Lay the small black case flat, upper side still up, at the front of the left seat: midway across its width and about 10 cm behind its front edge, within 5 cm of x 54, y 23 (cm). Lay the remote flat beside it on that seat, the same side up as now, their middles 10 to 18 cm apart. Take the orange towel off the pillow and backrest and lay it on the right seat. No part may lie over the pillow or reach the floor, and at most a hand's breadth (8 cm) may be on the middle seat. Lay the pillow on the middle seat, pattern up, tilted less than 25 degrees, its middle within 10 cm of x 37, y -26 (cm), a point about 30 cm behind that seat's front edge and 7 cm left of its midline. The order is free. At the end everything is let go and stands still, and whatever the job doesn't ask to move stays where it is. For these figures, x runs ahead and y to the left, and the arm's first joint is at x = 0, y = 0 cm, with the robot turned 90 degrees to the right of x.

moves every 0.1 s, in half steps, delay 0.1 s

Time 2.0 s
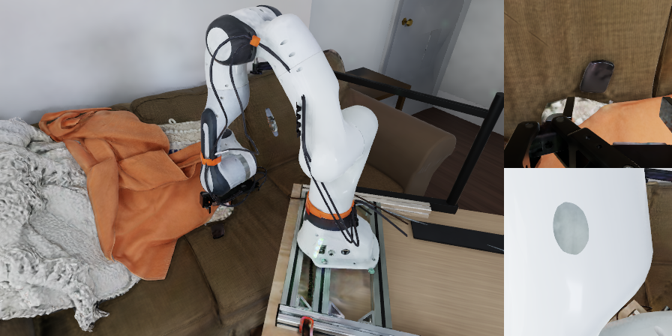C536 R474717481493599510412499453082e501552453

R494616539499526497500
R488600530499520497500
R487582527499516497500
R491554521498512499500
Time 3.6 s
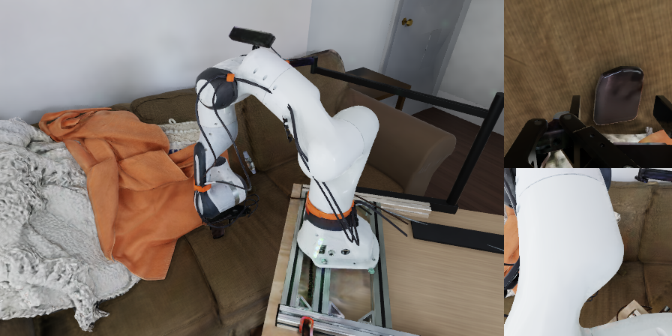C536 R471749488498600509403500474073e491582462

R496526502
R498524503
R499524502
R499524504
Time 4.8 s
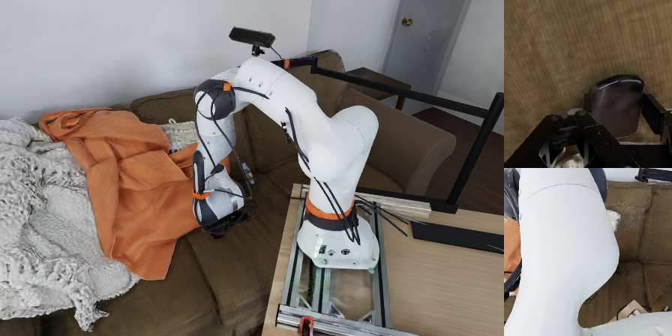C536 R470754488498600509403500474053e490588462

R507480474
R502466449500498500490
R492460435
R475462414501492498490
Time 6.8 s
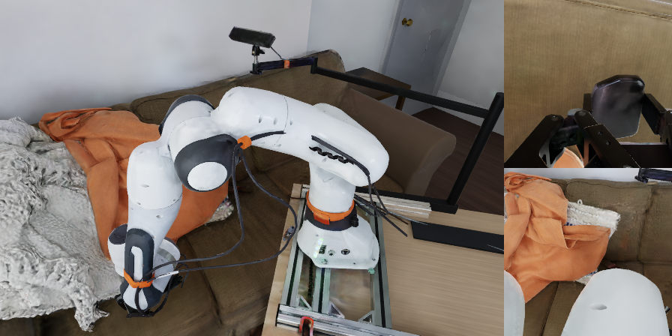C536 R415742396495600506422500437053e478584386

R443524444502492501490
R466538471
R478546483
R487544494
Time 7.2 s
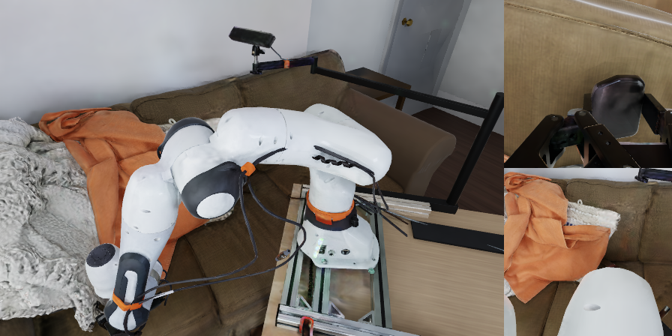C536 R408749388494600507424500434053e479593381

R492538495
R495516497500500500518
R497502498500500500518
R495494497500500500518
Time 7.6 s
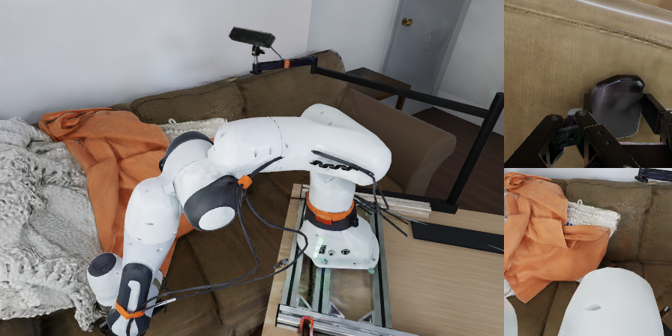C536 R407754388494600507424500434059e479599382

R498496499500500500512
hold
hold
hold
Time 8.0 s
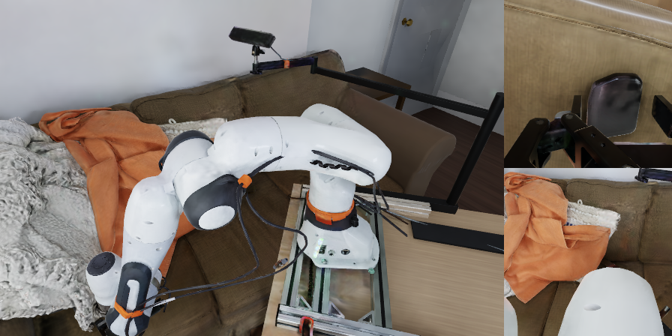C536 R406754387494600507424500434071e479597382

hold
R500482500498498499500
R502466501
R510440511497496501500
R517426521499492502500
R542438556498488503500
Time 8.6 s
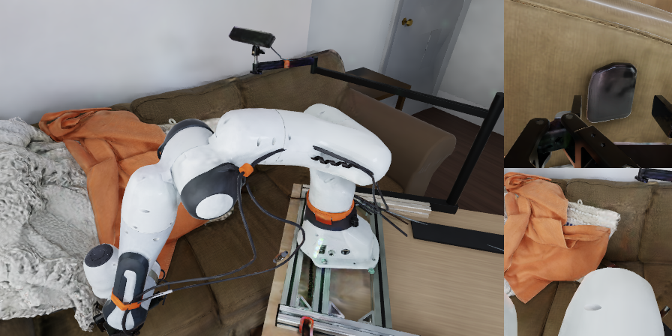C536 R407743390493600506427499432071e479589385

R561456583499486502500
R573482605499484502500
R568492601497484501500
R566498596494482501500
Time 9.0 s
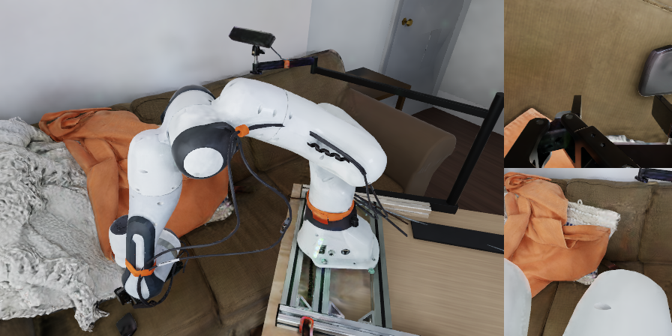C536 R421737409492600505435499424071e477577398

R568500601496482499500
R568500601496482499500
R566498596496480499500
R568500594496480499500
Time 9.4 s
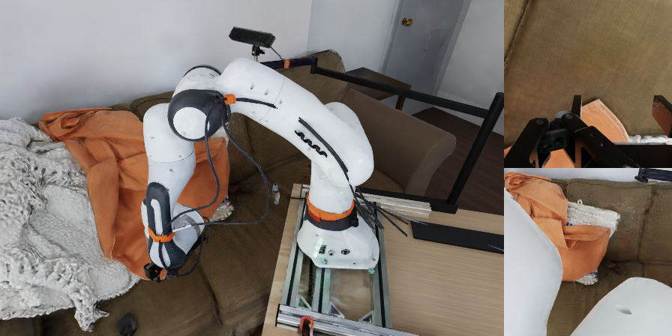C536 R435738430493600502446498416071e478573421

R570502598496480499500
R568504597496480499500
R570506594496480499500
R575510594496480499500
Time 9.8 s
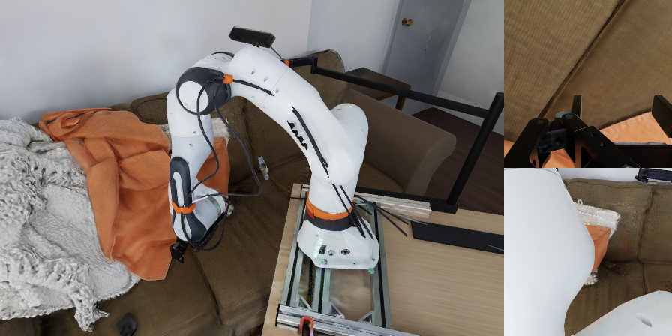C536 R450739451494600499458496409071e484572443

R574514591496480499500
R577518591498482499500
R578520589498482499500
R580520586500482500500
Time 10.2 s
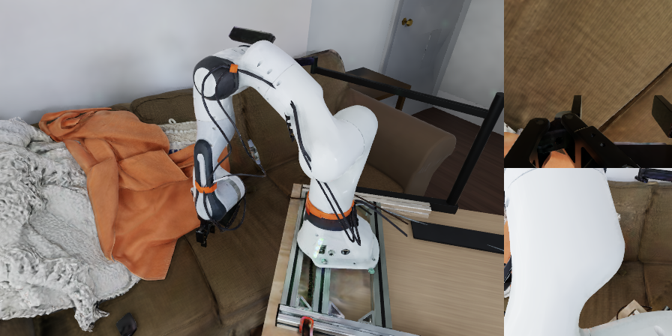C536 R467742470496600496471495404071e494574462

R579522587500484500500
R584522591500486500500
R581520588501486498500
R582516587503490499500
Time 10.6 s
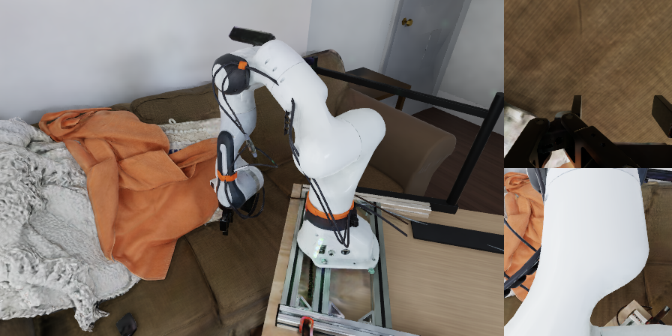C536 R485746488496600496482495402071e506577475

R582514590503492499500
R580512590503492499500
R578508596504494501500
R564504604504494501500
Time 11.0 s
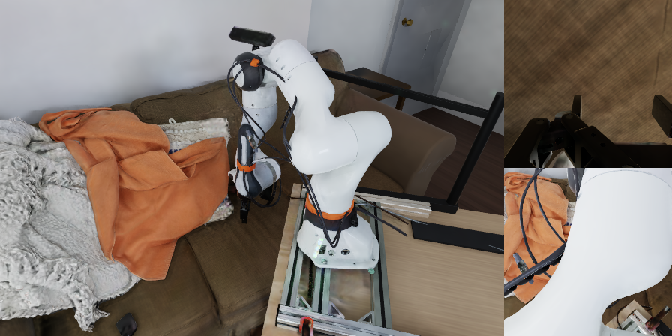C536 R502747508497600499487498401071e521580485

R554504607504494501500
R528500618505494503500
R510498621504494505500
R481498617503494507500
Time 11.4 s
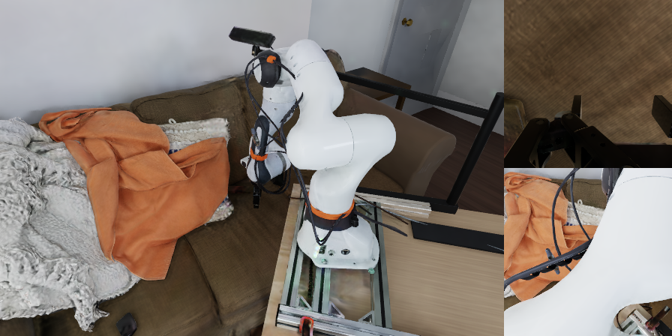C536 R510746531495600503491502400071e535583490

R468496615503494507500
R459498595502494508500
R463500576500494507500
R471500552497494501500
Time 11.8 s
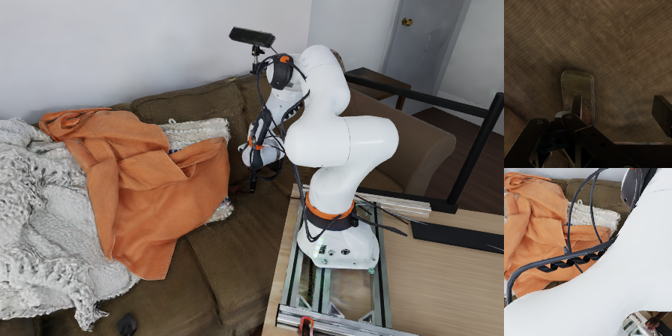C536 R503745551490599505495504400071e542588493

R479498539494494494500
R488498518494498494500
R496502507
R504506498
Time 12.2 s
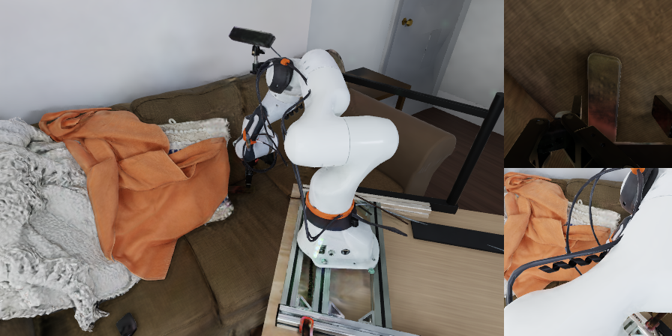C536 R500745556493600501497501400071e542591493

R502504501
hold
hold
hold
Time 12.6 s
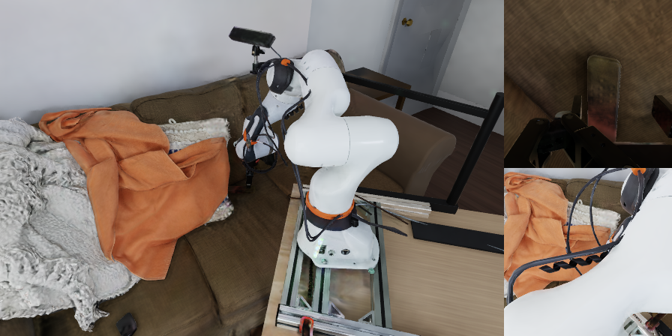C536 R500745556493600502497502400071e542592493

hold
R498512506500498500490
R497524512500496500490
R497532515500498500488
R497532512
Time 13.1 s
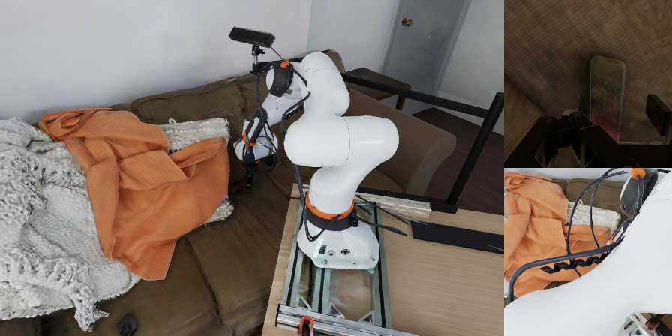C536 R500749558492600501499501400060e542596493

R497524508
R496522502
R499522502
R499522502
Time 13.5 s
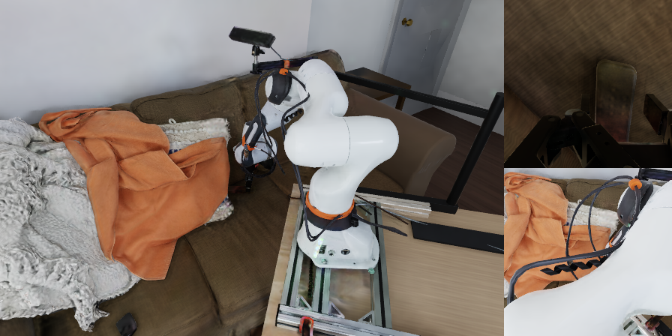C536 R499754558492600501499501400057e541602493

R499512504500498500460
R499500502500498500460
R499494502500500500460
R501496498500500500460
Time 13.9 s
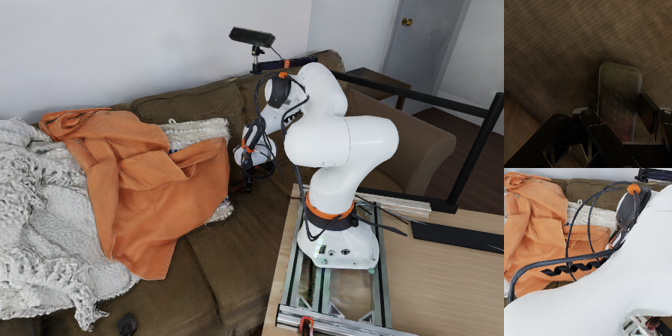C536 R499755559492600501500501400042e541604493

R501498498500500500462
R501498498500500500462
R501498498500500500462
R514488493500496500490
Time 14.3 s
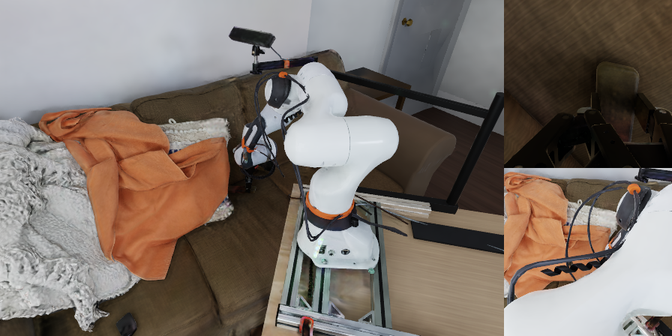C536 R499755559492600501500501400039e542602493

R527478489499490502490
R543470478498486503490
R547470468495486504490
R553478448495484504490
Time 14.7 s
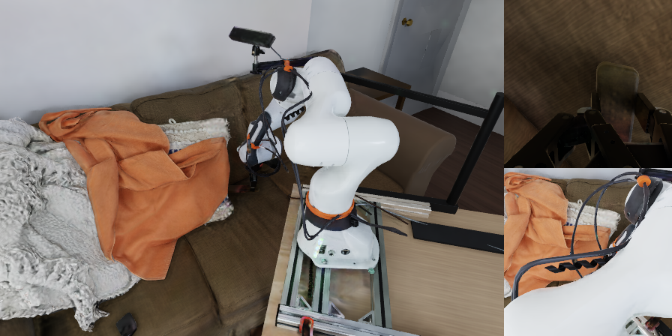C536 R507751555491600499508499400039e547596494

R556482436495482504490
R560486412496480507490
R559488398494478506490
R539488382492480505490
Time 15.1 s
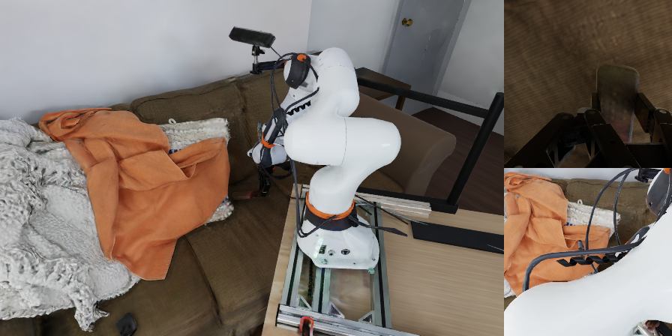C536 R519748538489599493523495403039e556588494

R518488378491484503490
R474492383493494500490
R449494391494502494490
R425496399497508491490
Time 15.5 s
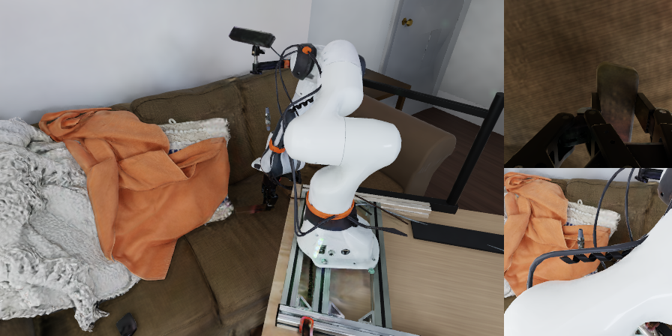C536 R517747513488598485529489405039e554581492

R417494403497512491490
R421494408498516496490
R429496408501518498490
R427492407502520497490
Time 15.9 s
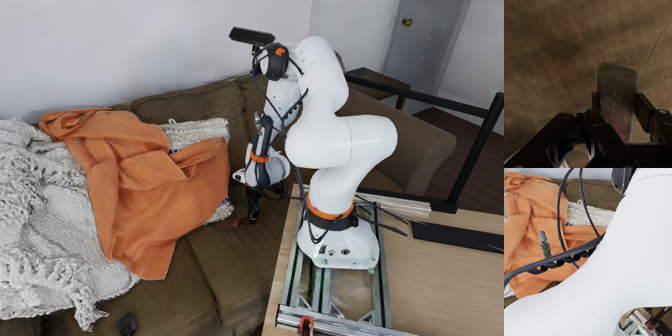C536 R499746493490598484518486403039e531578488

R425488403503520495490
R422484404503522495490
R430484402505524496490
R437486399505526496490
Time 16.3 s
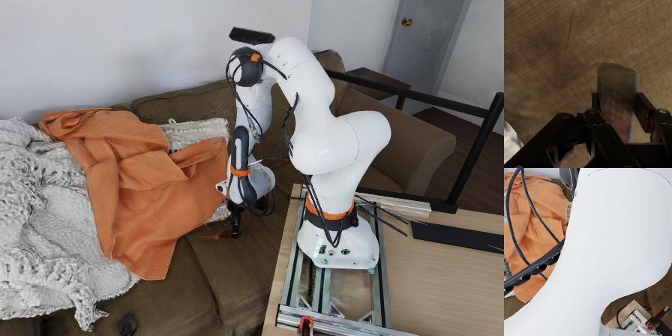C536 R484743472491599487501487401039e509576476

R434484400505526496490
R433484397505528496490
R435484398505528496490
R436490396507528497490
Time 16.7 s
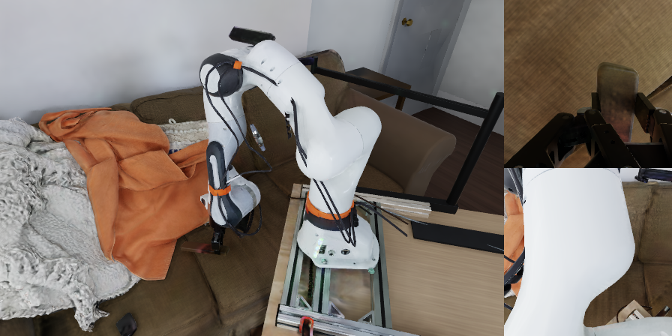C536 R470740450492599492481490402039e491574458

R435494395506530499490
R432500396506532499490
R432504399507532497490
R431510398507532497490
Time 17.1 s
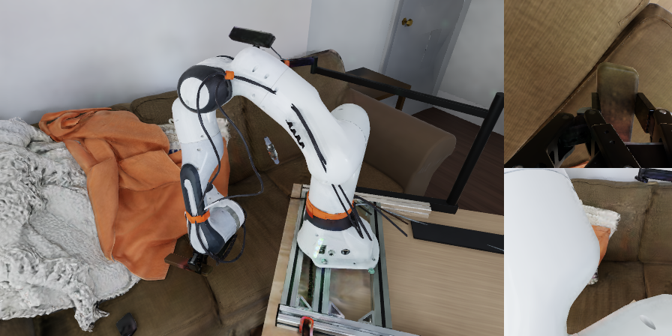C536 R457739428492600497459494409039e480574434

R430514395507534497490
R434524404507534497490
R435532412507534497490
R451546437507526497490
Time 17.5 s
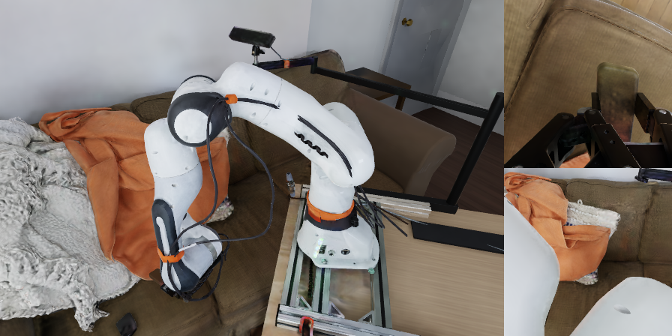C536 R443743407494600503437498422039e476578406

R467558459507518497490
R486556493504512498490
R490544501503506499490
R495516504501502498522
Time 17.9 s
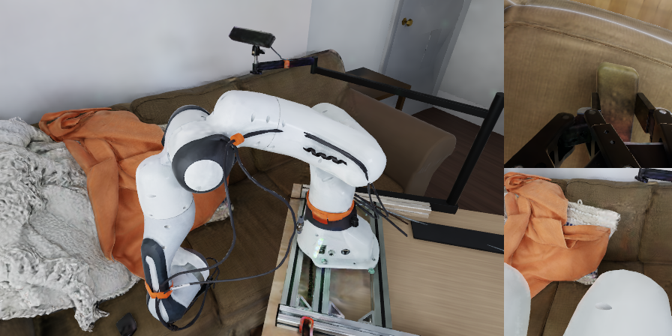C536 R440754401496600507431502428038e476587391

R496502499500500500522
R497496498500500500522
R500498500500500500515
R501500498500500500507
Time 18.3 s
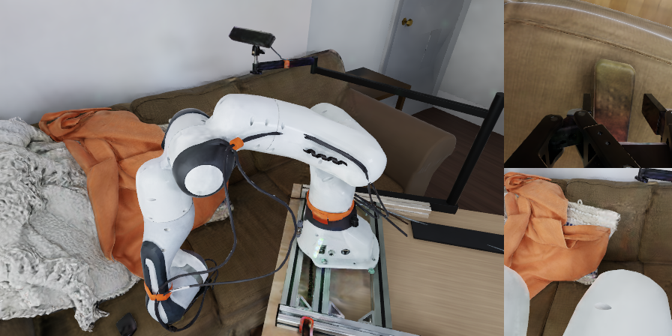C536 R439754401496600507431502428061e476588391

hold
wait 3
R500482500
R500466500499498497500
R500434507499494497500
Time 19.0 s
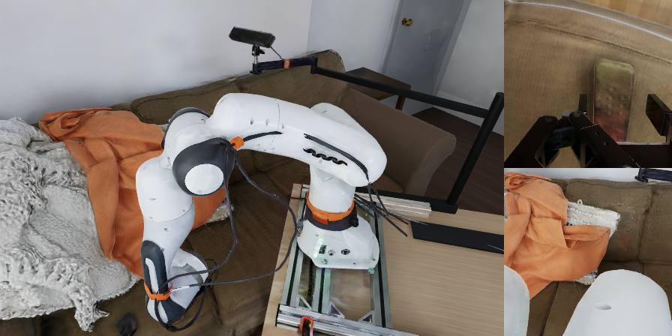C536 R439752401496600507431502428060e477586391

R498418513499492497500
R493400533501488498500
R486396548501484496500
R478394567501480496500
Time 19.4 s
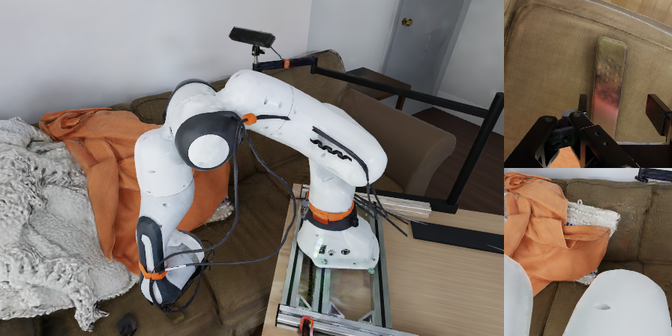C536 R436732407496600507437503422060e481568393

R476400573502480497500
R475406579504478498500
R476410577505476496500
R471408577505476496500
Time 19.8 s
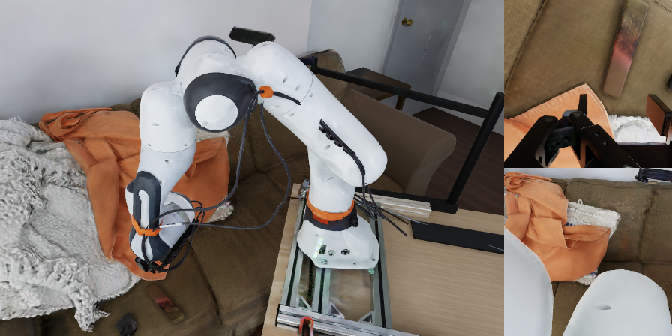C536 R430711423496600508451505413060e488552398

R472408580505476496500
R471412581507476497500
R470414586508476495500
R467418588510476495500
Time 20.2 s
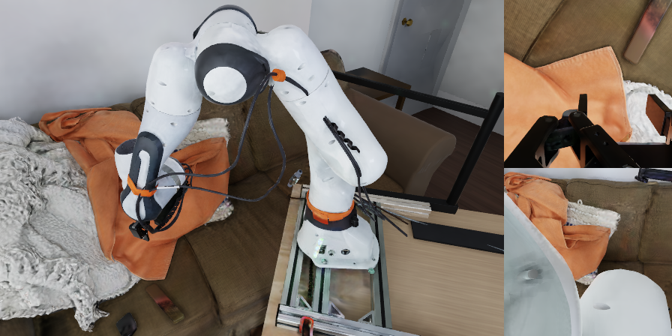C536 R423692440496599512468510406060e495542403

R463420590510474495500
R460428594512474496500
R458434597512474496500
R455442602512474496500
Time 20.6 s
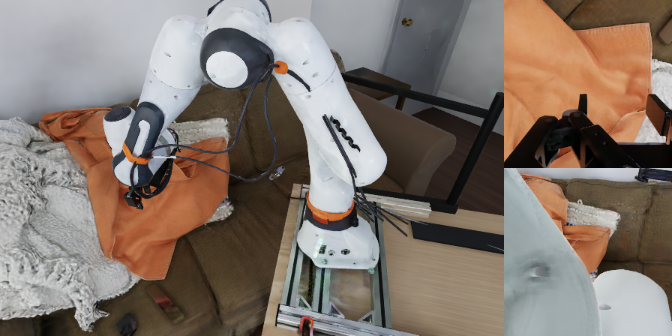C536 R414677459495598519486518403060e497539408

R452446603512476496500
R449456608513476494500
R446464608513476494500
R443482609512476496505
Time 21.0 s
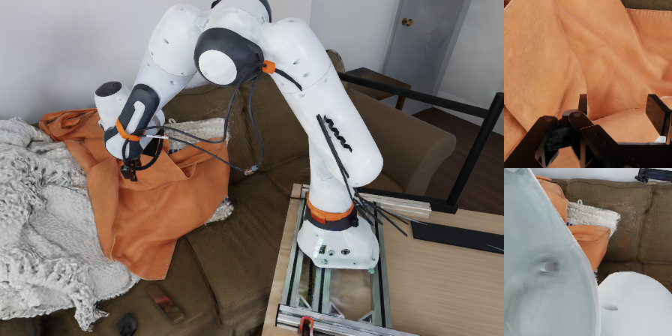C536 R404666480493596527505527404060e494542415

R445496610510476495505
R452520593509480494500
R457532573508482495500
R471532545505484496500
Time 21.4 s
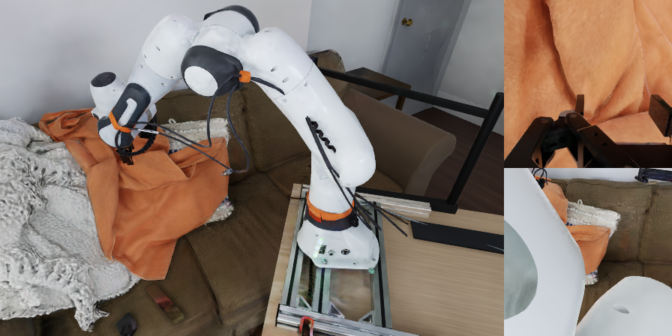C536 R394668500492594532521533408065e488551423

R483524534504488498500
R492510516501494498500
R497504505
hold
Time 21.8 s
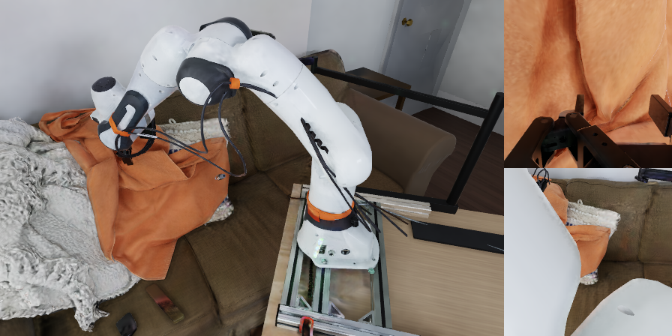C536 R392672503491594533526534410065e485556427

hold
hold
hold
hold
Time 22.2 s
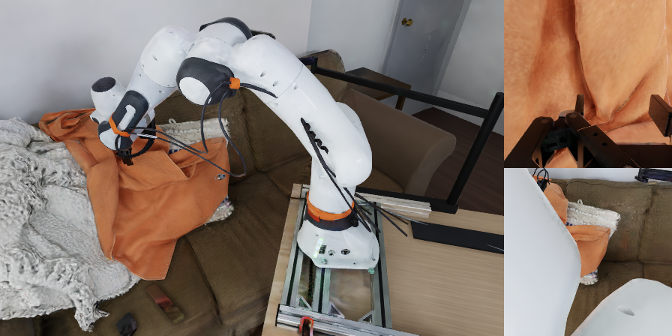C536 R392672504491594533526534410065e485556427

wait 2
R498512503
R496526509
R494538513
R493538514
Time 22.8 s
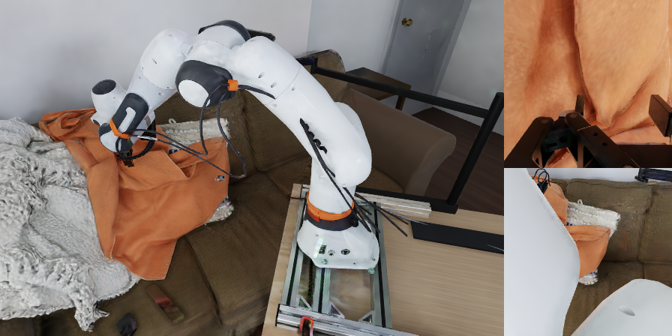C536 R392675505491594533526534410065e484558428

R493526510
R496518507
R495516504
R497518505
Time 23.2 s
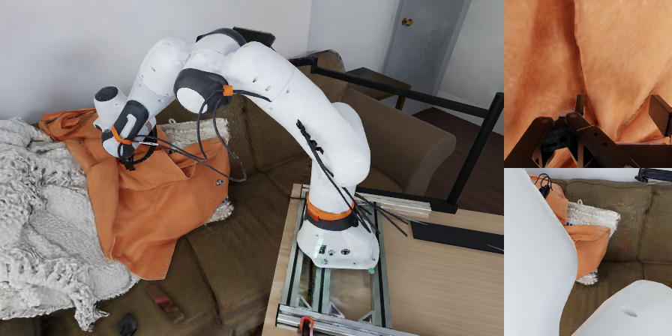C536 R391680507491594533526534410065e483562430

R497518505500500500460
R498516503500500500460
R498512499500500500460
R503516495498500499460
